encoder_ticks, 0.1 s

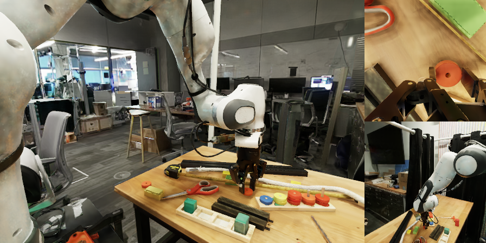R joints 21 43 -18 -109 22 149 98, 617 27 24, 0 0 -100, 94 -33 0, 35. Camera 58 -301 387, 64 74 -20, 76 -65 -2
2282,2538,1847,806,2294,3744,3163,35

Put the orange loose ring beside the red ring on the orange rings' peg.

2310,2461,1818,752,2257,3738,3131,0
